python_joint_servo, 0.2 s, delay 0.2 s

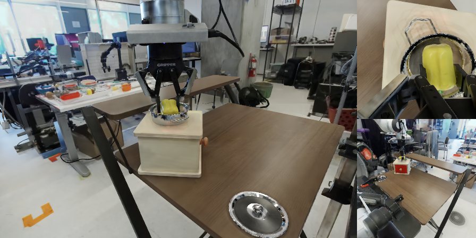R joints 33 53 -14 -78 13 129 57, 680 283 143, 0 0 -100, 65 76 0, 41. Camera 342 559 287, 69 -62 -37, -68 -73 -4
arm.servo_j([0.577, 0.920, -0.248, -1.357, 0.226, 2.252, 0.989])
arm.gripper.move(0.041)

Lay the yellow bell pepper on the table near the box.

arm.servo_j([0.598, 0.801, -0.264, -1.436, 0.208, 2.210, 0.992])
arm.gripper.move(0.002)
